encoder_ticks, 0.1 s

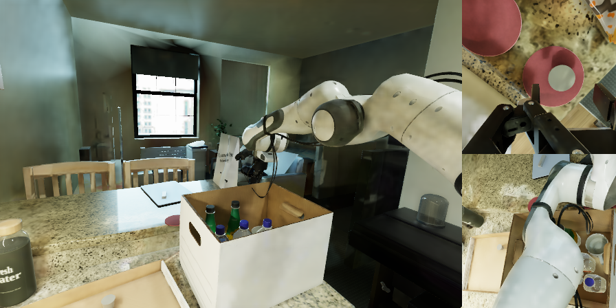R joints -4 58 -9 -59 16 125 124, 811 -114 187, 18 5 -98, 64 -77 7, 59. Camera -7 479 549, 86 -48 -19, -48 -87 4
2002,2707,1949,1376,2227,3475,3464,59

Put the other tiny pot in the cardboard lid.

2002,2739,1950,1397,2229,3486,3467,59
